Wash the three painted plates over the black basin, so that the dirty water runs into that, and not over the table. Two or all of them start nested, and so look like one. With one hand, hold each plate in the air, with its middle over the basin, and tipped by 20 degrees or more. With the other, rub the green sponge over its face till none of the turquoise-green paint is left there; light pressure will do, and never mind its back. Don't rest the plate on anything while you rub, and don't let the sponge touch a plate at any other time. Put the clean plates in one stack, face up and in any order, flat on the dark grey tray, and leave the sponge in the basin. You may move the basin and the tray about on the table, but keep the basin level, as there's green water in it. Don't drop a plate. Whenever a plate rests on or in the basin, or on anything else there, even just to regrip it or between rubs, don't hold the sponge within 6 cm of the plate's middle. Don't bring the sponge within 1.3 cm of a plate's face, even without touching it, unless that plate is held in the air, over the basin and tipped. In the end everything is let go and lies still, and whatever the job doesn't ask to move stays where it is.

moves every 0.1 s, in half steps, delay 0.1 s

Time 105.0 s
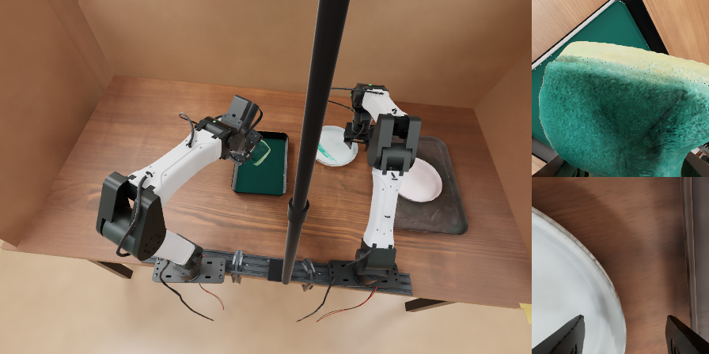C559 R594709403521598493592478466050 L495669376520583552558447562049

R498530484494498499500
R498524484494498499500
R498520484494498499500
R498518484494498499500
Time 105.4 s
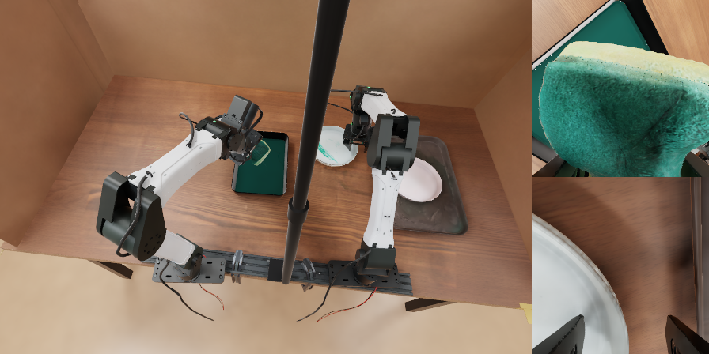C559 R594711403521598493592478466050 L495669376520583552558447562049

R496512488
R496512488
R496512488
R496512488
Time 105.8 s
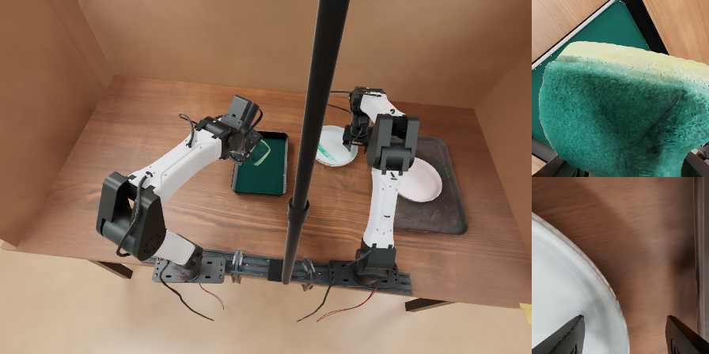C559 R594711403522597493591477467050 L495669376520583552558447562049

R496512488
R496508488494500503493
R496504488494500503493
R498504488496500503460
R499504492496500503460
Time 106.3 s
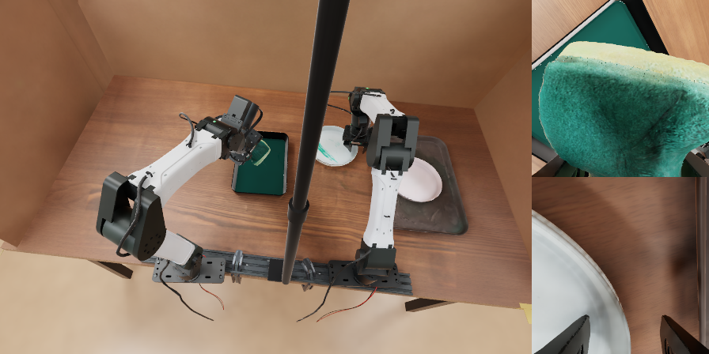C559 R594711403522597492592477467022 L495669376520583552558447562049

R499502492496500503478
R503504494498502500489
R503504495498502500489
R503504494496502501489
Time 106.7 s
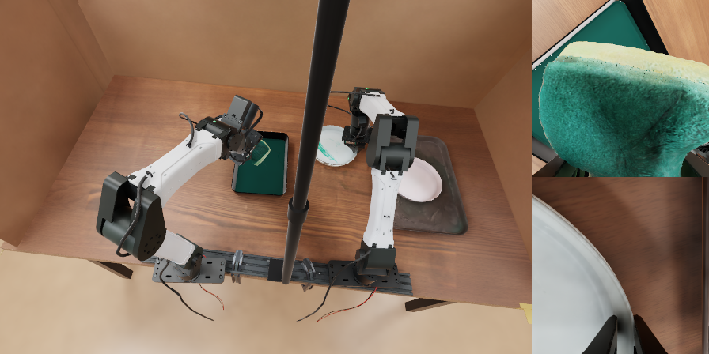C559 R593711402522597492592477468011 L495669376520583552558447562049

R503494495
R504482499
R503456504501502508490 L502500500502504502500
R504436512506500513490 L502502500503508506500
R502418516512500527490 L506504501506520513500
R501402520520500540491 L508504501509532521500
